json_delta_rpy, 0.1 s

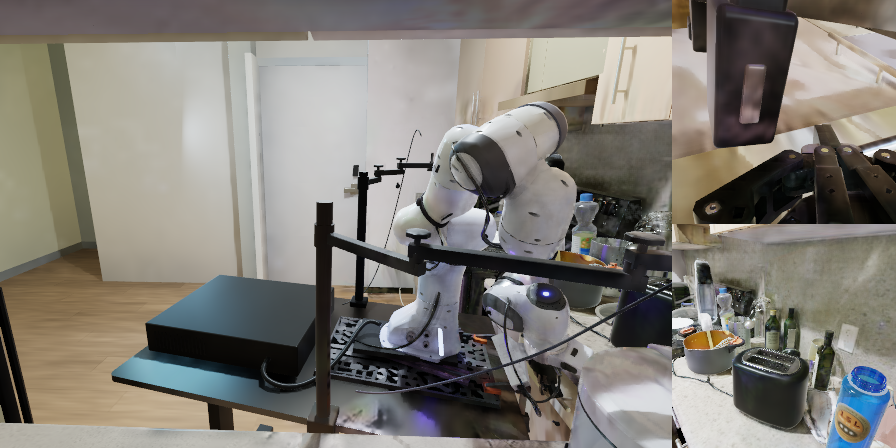R 273 -44 67, 20 37 -91, -18 93 33, 0. Camera -57 -921 687, -23 94 -23, 97 24 0

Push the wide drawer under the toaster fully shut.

{"arm": {"position": {"x": 2.4, "y": 0.3, "z": 0.0}, "rotation": {"roll": 0.0, "pitch": -0.4, "yaw": -0.2}}}
